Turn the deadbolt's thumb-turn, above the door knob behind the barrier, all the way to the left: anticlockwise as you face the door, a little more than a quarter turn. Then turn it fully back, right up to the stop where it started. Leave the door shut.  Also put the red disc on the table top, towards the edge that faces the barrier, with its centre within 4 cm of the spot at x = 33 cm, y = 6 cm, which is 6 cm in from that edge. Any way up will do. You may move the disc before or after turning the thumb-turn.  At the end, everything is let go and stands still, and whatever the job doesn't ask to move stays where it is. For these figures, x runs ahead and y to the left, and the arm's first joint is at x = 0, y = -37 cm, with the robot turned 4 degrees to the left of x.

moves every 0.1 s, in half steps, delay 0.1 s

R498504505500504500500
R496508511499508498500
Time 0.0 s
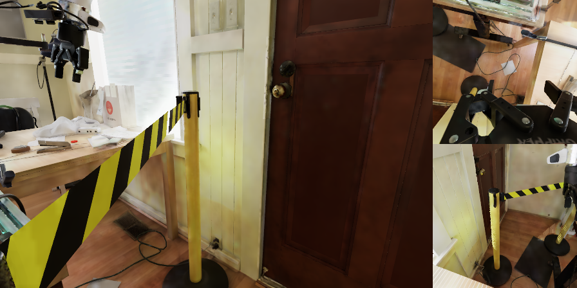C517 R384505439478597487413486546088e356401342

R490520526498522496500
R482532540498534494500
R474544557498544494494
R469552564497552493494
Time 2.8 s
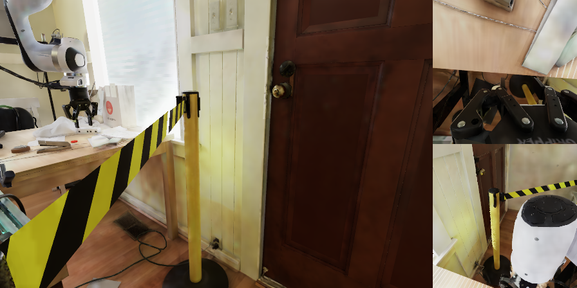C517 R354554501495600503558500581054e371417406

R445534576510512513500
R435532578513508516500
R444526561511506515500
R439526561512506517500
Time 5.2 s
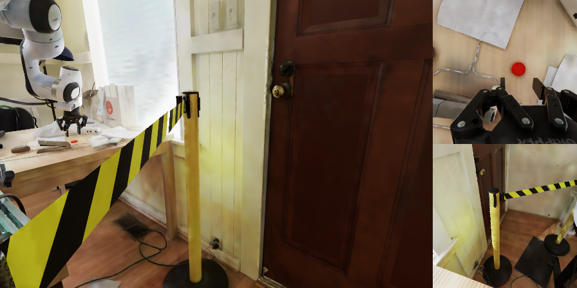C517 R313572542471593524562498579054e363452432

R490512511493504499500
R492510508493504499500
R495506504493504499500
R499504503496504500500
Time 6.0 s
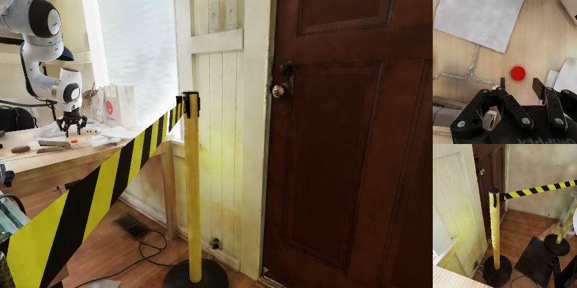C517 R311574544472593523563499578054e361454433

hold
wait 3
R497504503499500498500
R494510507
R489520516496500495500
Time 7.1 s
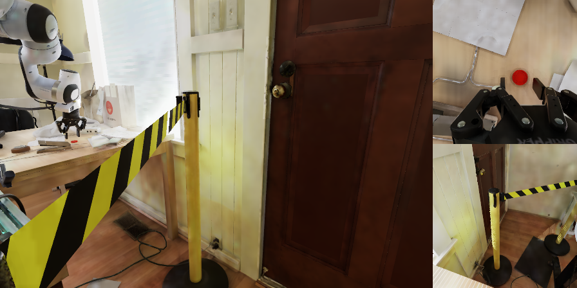C517 R309577545475595520563501578054e357459434

R498520516
R502520514
R501518513
R500518511
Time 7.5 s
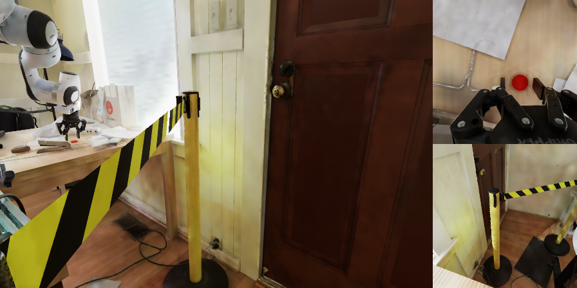C517 R308580547475595519563501578054e355463435

R499518509
R501516506
R502512506
R504508505
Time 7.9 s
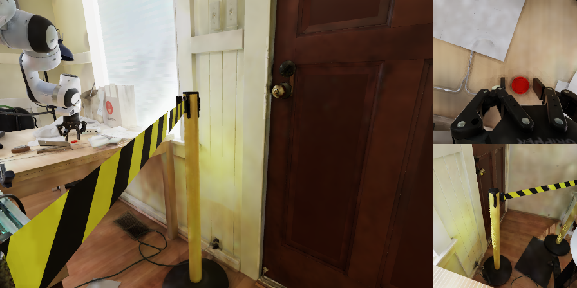C517 R308582547475595519563501577054e355465436

R504504505
R505502502
R505502502
R504502500
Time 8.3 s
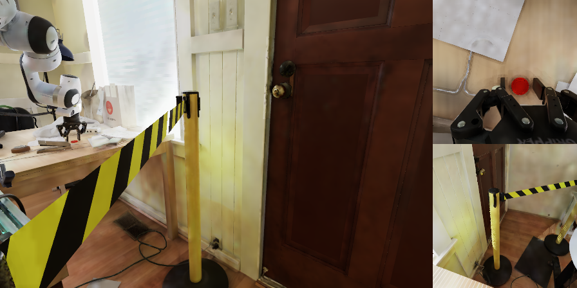C517 R308582548475595519563501577054e354466436

hold
hold
hold
hold
hold
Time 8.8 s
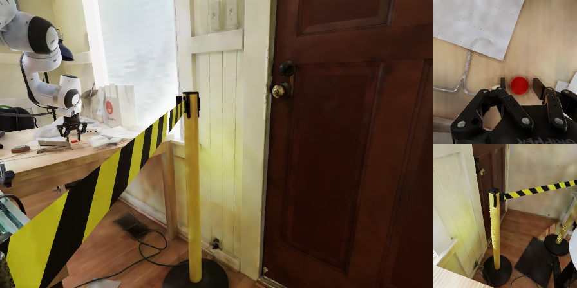C517 R308583548476595520563500578054e354466436

hold
R501500502499500498460
R501498502499500498460
R500500500500500500460
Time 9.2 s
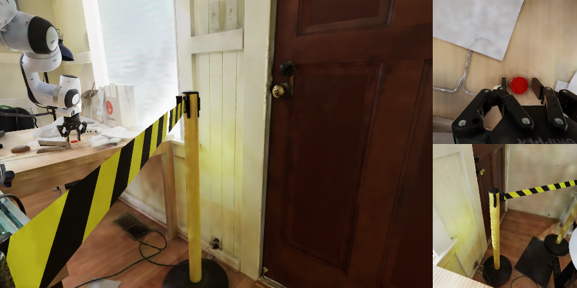C517 R308583548476595519563500578040e354466436

R500500500500500500460
R499502498500500500470
R499502498500500500470
R499502498500500500470
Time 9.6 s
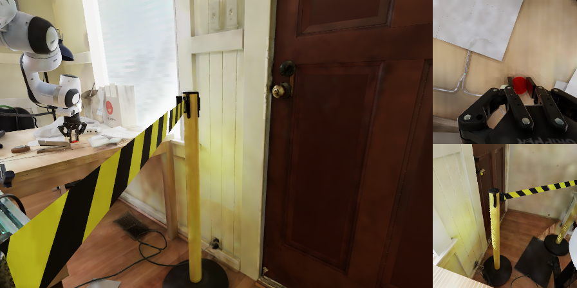C517 R308582548476595520563500578030e355465436

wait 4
R501496497
R503490497
R507474491501500502490
R512456486502500504490
R522438465505500507490
R532420443507500510490
R538420416507500510490
R541422398507498510490
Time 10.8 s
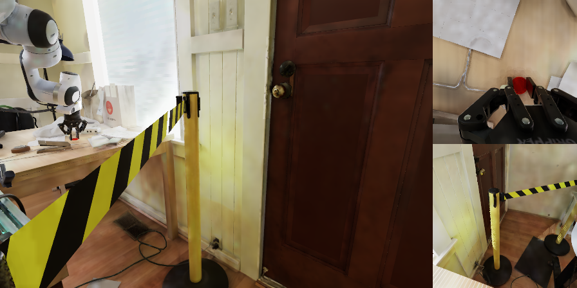C517 R311577546474594523565499576030e358458434

R539430388506496508490
R540440380505494507490
R541448378504494505490
R544452379503494503490
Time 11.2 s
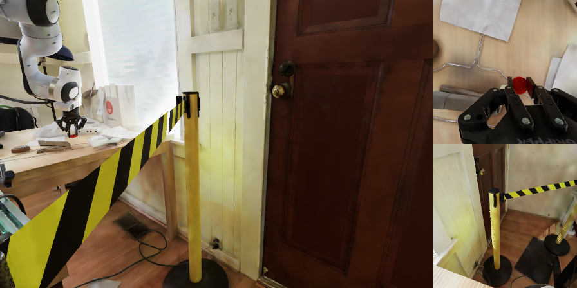C517 R316572536472593524565500576030e364446430

R546460378502494499490
R546466380
R544470385501496497490
R541478387500496496490
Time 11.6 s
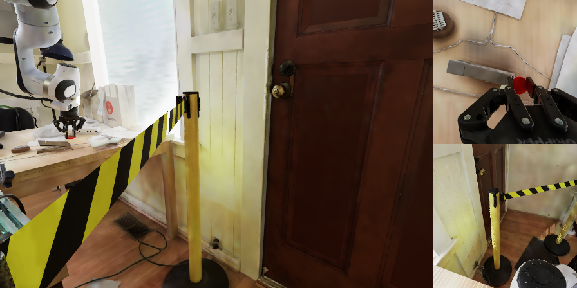C517 R322570521472593522565501576030e369436424

R539484388500496496490
R533488394500494496490
R529494394502494495490
R526498399502494495490
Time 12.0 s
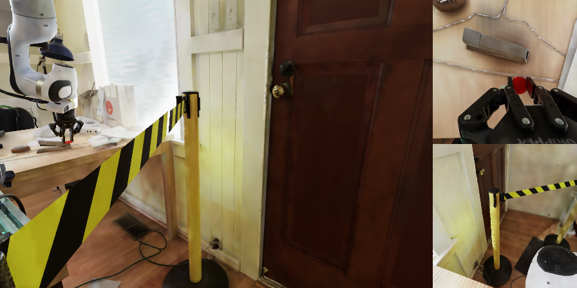C517 R328572507474594520565502576030e371431420

R521498408503496497490
R518500420503496497490
R516500436506496498490
R515498448506494498490
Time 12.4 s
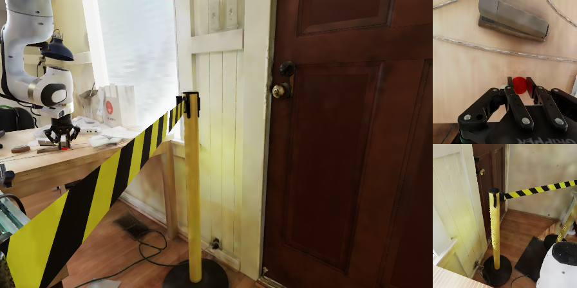C517 R331577494476595518565502576030e372428418

R512494462506494498490
R508494473506494499490
R505494482506496499490
R505496487506496499490
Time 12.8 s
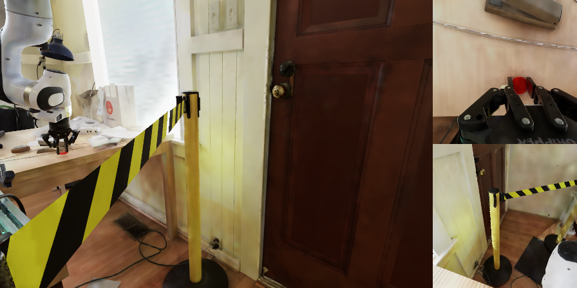C517 R332579489476596517565502576030e372428418

R504498489506496499490
R504502494506496499490
R503506497506496499490
R504506498506496499490
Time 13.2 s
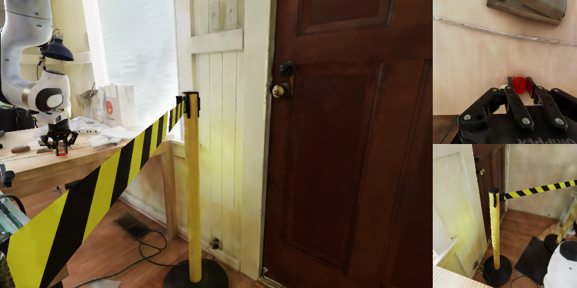C517 R332581488477596517565502576030e372428418

R503504501506494499490
R501498502506494499490
R502494504506496499490
R502492506506496499490
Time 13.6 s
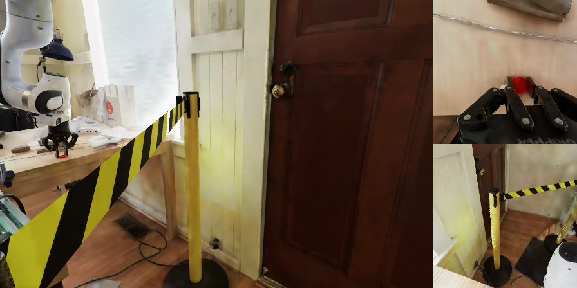C517 R332582487477596517565502576030e372429419

R502492506506496499490
R501492506506496499490
R499492503504496500490
R498494501
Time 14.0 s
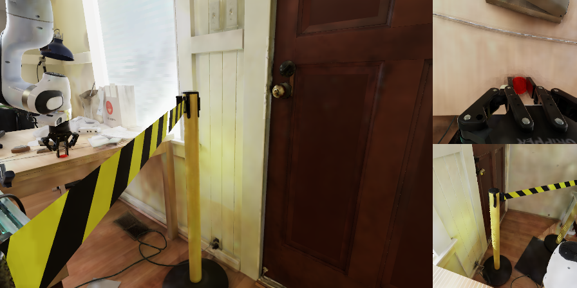C517 R333582488477596519564500577030e372429419

R497494497
R497496497
R498496496
R501496497
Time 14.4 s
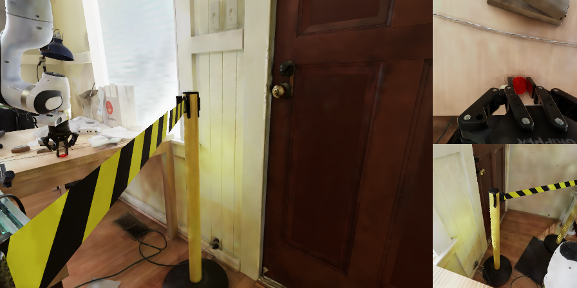C517 R332582488476595519563500578030e372429419

R504496498
R504498498
hold
hold
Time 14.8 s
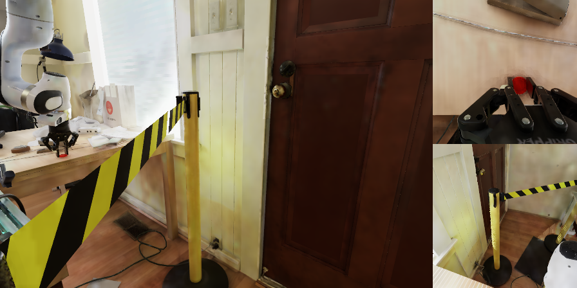C517 R332581488476595519563500578030e373429419

hold
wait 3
R500498500500500500523
R500498500500500500523
R500498500500500500523
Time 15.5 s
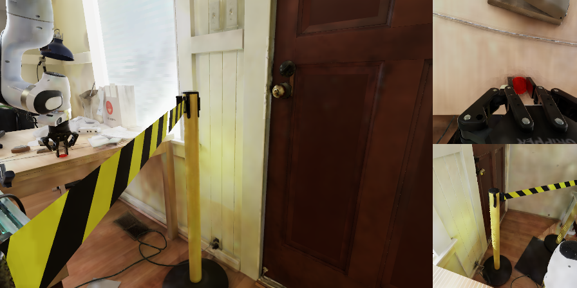C517 R332581488476595519563500578034e373429419

R500498500502500499515
R500498500500500500505
hold
hold
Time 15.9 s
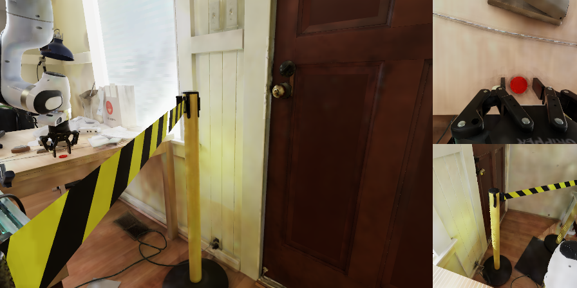C517 R332581488476595519563500578053e373429419

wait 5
R502492499500500500460
R503482501500500500460
R515460500500504500489
R526440500498506501500
